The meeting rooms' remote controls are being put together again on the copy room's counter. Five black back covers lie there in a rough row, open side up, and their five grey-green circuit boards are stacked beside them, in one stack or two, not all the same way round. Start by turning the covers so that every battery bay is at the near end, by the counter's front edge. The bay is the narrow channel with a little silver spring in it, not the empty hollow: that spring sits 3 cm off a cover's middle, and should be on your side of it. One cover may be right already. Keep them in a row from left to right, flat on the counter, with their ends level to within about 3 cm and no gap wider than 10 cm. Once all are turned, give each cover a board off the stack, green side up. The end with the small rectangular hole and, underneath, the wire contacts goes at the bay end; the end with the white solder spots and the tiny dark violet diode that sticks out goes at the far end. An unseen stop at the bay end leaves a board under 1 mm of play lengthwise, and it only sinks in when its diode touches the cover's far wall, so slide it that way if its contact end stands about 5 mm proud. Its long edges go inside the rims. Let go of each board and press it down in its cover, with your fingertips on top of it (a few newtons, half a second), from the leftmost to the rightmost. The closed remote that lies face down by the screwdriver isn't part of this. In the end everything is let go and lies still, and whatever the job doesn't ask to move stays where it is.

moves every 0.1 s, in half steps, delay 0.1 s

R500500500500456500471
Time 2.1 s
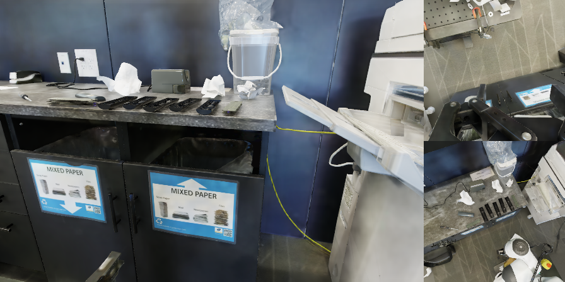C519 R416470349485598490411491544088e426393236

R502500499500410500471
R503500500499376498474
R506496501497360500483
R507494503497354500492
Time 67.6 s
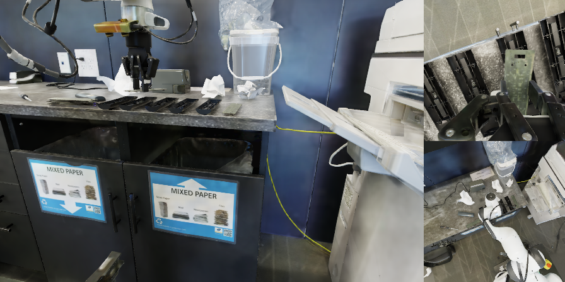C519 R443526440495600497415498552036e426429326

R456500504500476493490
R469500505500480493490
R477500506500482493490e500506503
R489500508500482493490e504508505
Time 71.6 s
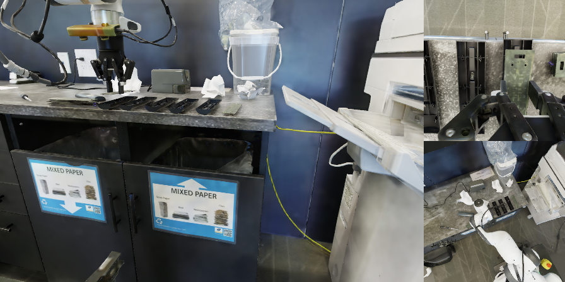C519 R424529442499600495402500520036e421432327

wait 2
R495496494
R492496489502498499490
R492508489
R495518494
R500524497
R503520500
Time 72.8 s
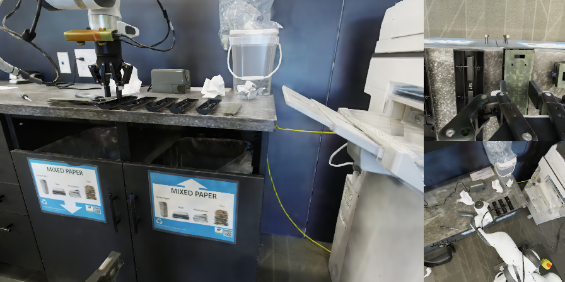C519 R423532439500600495402501520036e420430326

R500514510
R499512513
R501510514
R501510519
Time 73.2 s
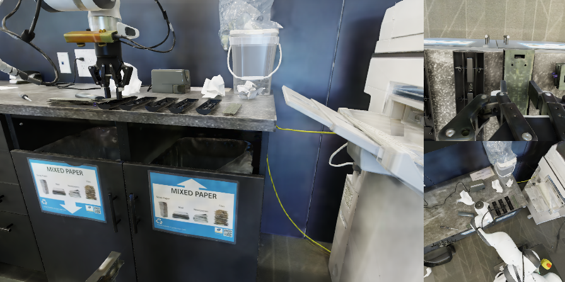C519 R423533439500600495402501520036e420431326

R501510522
R501510522
R501510522
R501510522
R501510522
R501508519
R502506516
R503504510
R502500506
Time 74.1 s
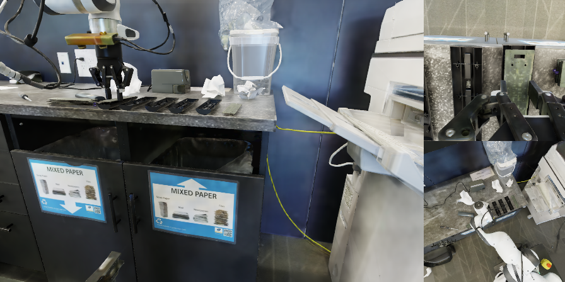C519 R423534441500600496402501520036e420432327

hold
hold
R496498498
R495498496
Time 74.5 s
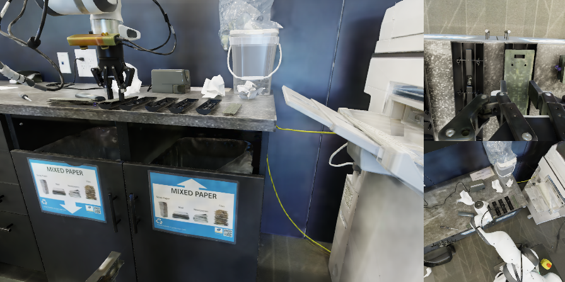C519 R423534442500600496402501520036e420433328

R496500495
R496500495
R499498496
R499498496
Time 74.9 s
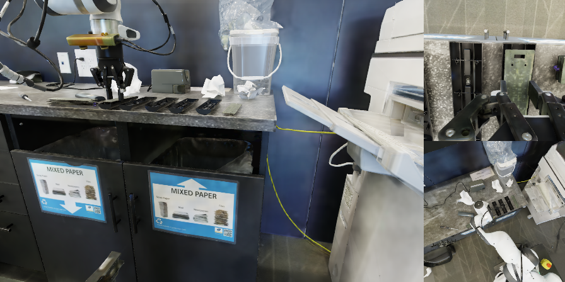C519 R423534442500600496402501519036e420433328

R499498496
R499498496
R499498496
R499498496
R499498496
R499498496
R499498496
R499498496
R499498496
R499498496498500501514
R500498497500500500511
R500498497501500502511
R499500498501500502505
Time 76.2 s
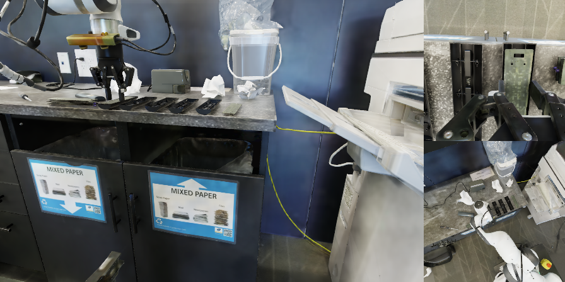C519 R423534441500600496402501519044e420433328

R499500498
hold
hold
hold
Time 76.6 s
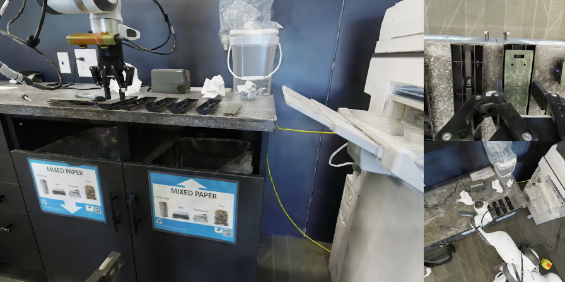C519 R423534441500600496402500519047e421432328

hold
hold
R501502504
R500490507
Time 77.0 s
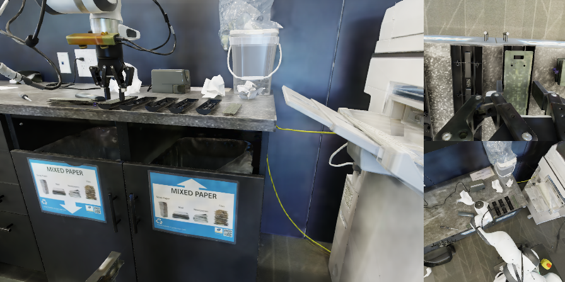C519 R423534441499600496402500519047e421432327

R503480510504502499500
R503472515
R504470519506502498500
R506482518503502498462
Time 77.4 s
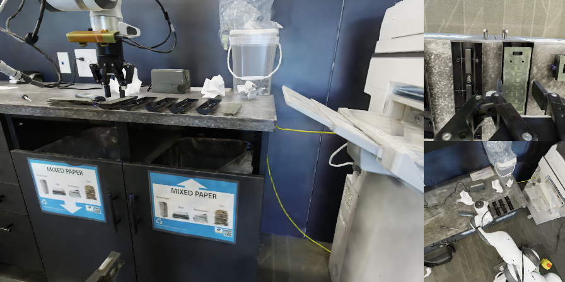C519 R423531442499600498402499519047e421431327

R504496516503502498462
R505512514502502496466
R504522512502502496475
R503524510500502497484
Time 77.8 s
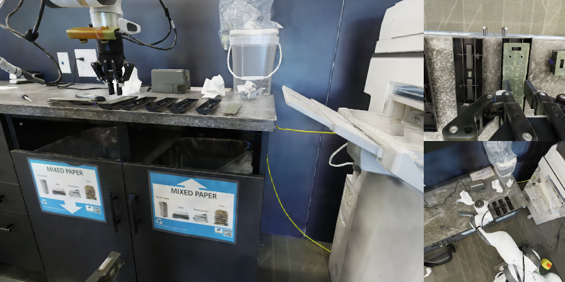C519 R423530443499600499402499519020e421431327

R501528509500502497493
R501528509
R501528509
R501528504
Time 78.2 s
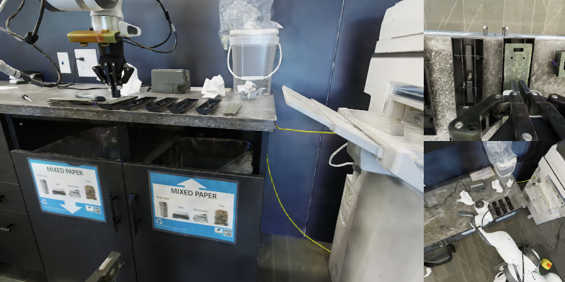C519 R423532443499600499402499520009e421431327

R501528502
R501524502
R500518503
R500514503
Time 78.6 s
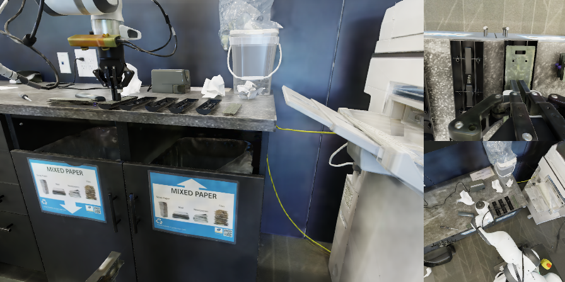C519 R424534442499600499402499520009e421431327

R500516503
R500516503
R500516503
R500516503
R500514503
R500514503
R500514503
R500514503
R500514503
R500514503
R500514503
R500514503
R500478503
R500444503
R497442502500490497500
R494442502499480498500
R488454497498466497500
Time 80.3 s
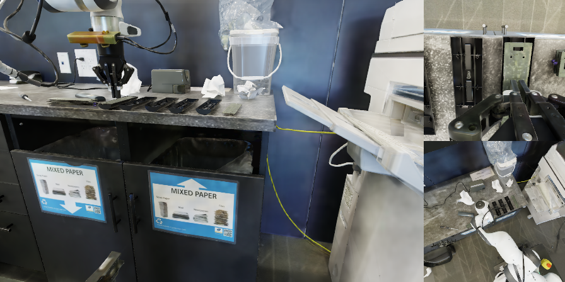C519 R423531443499600501402498518009e421431327

R483464493496454495500
R475474493496448495540
R473476493496444495540
R473478493496442495540
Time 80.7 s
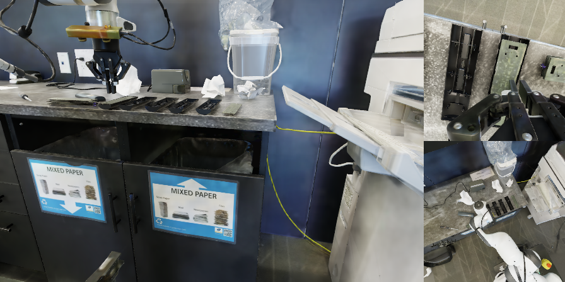C519 R419528443498600501400498497016e421429326

R474478494496442495533
R475476493498442494525
R476476495498442494516
R478476496498442494508
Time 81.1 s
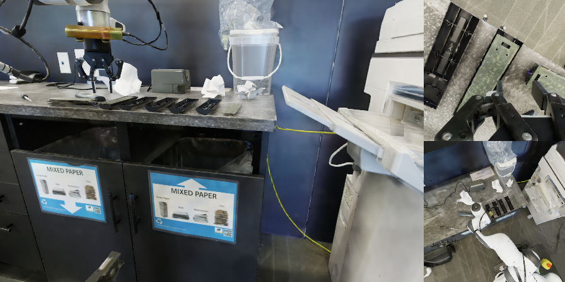C519 R413529443498600501404498472046e420429325

R478476496498442494500
R479478498496444495500
R480478500496444495500
R481478501498444494500
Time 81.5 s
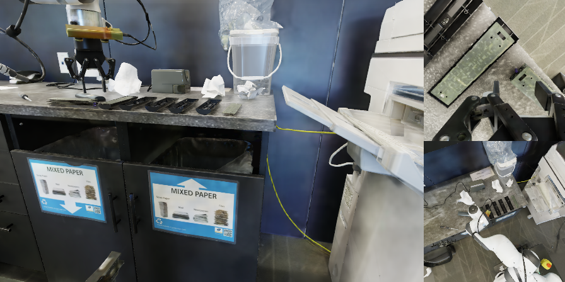C519 R406528442498600501418499443054e419429325

R481478501498442494500
R481480501498442494500
R481480501498442494500
R482484503499444496500
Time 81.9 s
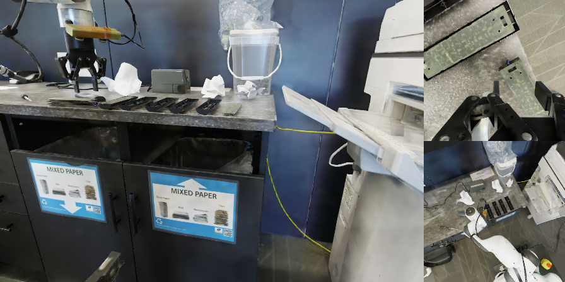C519 R401528441498600501438499422054e418429325

R486488505499450496500
R495490506498460494500
R500492507498466494500
R501496509498468494500
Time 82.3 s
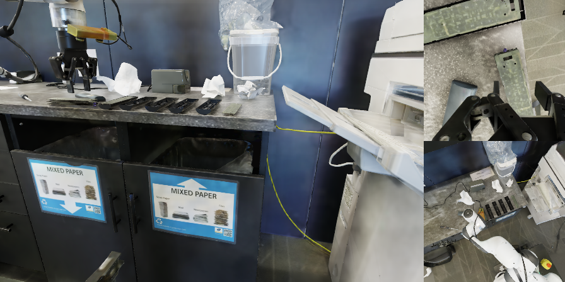C519 R396528440498600501458500409054e418429325

R503498510498468494500
R505500511498472494500
R507500513499470496500
R508500514499468496500
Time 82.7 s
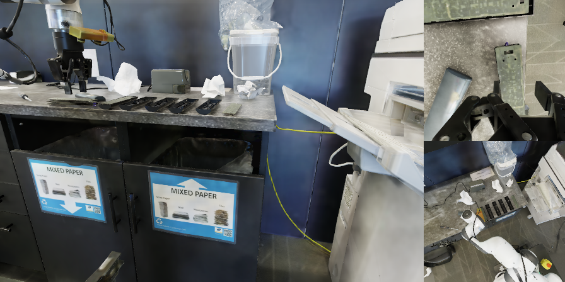C519 R393529439498600500473500404054e418430325

R511496515499476496500
R514494517499486496500
R516492516499492496500
R516490516499496496500
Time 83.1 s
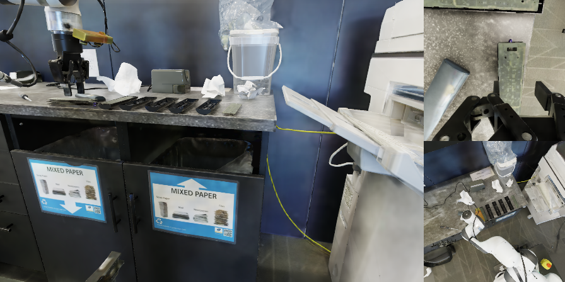C519 R393530439498600500483499401054e418430326

R516490516499496496500
R516490516501498494500
R514490512
R509492509
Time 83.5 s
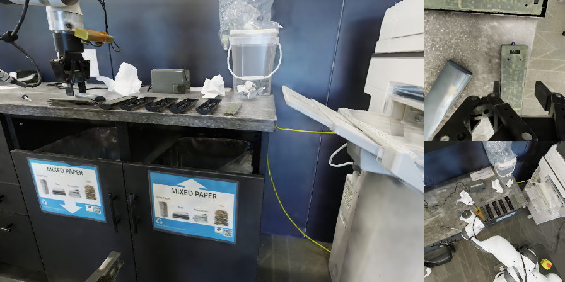C519 R394530440499600500485500401054e419431326

R504496505
hold
hold
hold
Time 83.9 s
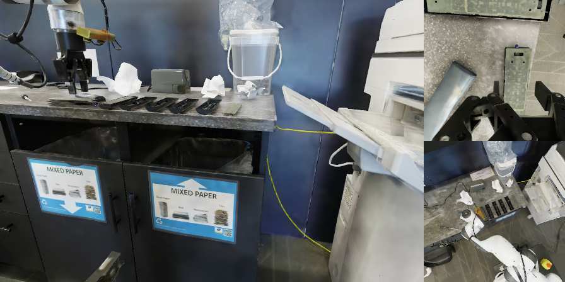C519 R395529441500600500485500401054e419432327

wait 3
R498510497
R495522494499500498500
R495528494
R496530495
R499524498
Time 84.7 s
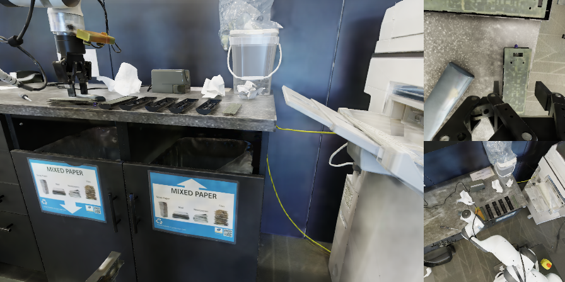C519 R395531441500600499485499401054e419432327

R498516501
R498508504
R498504504
R496502505
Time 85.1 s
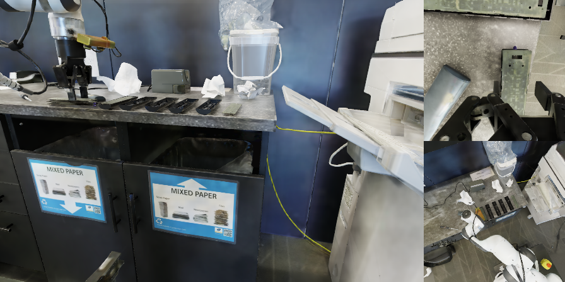C519 R395534440501600498486498401054e418434328

R496502505
R498502504
hold
R499502498503500500460
R500502497500500500460
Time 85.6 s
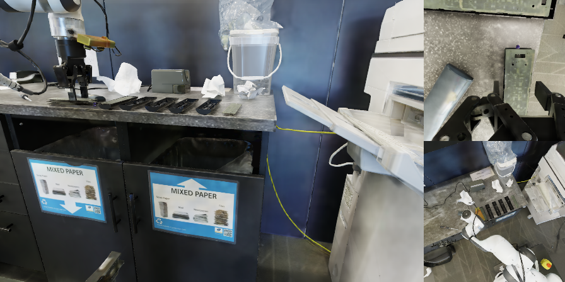C519 R394534441500600499485499401054e418434328

R499500496500500500460
R500498497500500500460
R500498497500500500464
R502498496500500500464
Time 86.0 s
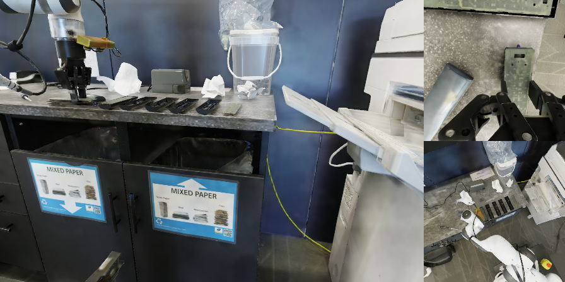C519 R394534441500600500485500401036e418434328

R502498496500500500464
R502498496
R502498496
R502498496
R500498497
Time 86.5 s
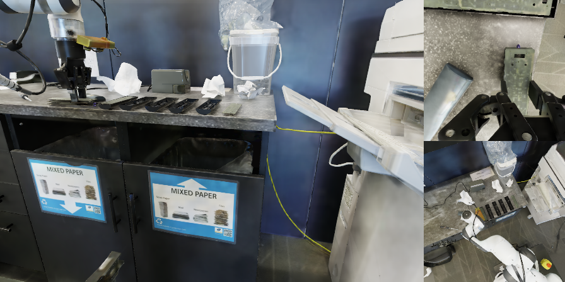C519 R394534441500600500485500401036e418433328

R502482499
R500466500
R504456499500510500490
R510452497497520500490
